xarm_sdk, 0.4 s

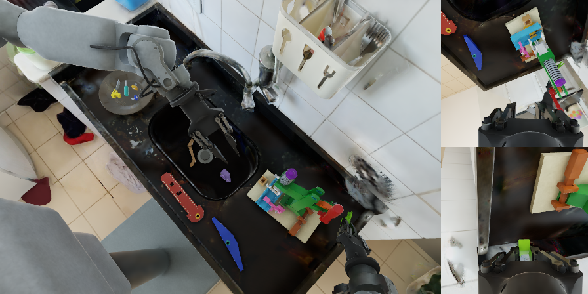R 616 -371 247, 63 33 -70, -20 94 27, 18. L 443 -33 483, 2 -79 -61, 92 -22 31, 33. Camera 293 -157 1080, 23 25 -94, 73 -68 0
right.set_servo_cartesian([616.1, -371.2, 246.5, 158.7, 41.5, 177.4])
right.set_gripper_position(168)
left.set_servo_cartesian([442.7, -32.7, 482.5, 152.6, 46.9, 55.9])
left.set_gripper_position(317)

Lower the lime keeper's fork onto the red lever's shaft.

right.set_servo_cartesian([633.3, -372.1, 273.8, 154.8, 33.8, 167.2])
right.set_gripper_position(0)
left.set_servo_cartesian([457.2, 29.7, 479.8, 151.4, 39.0, 51.8])
left.set_gripper_position(321)
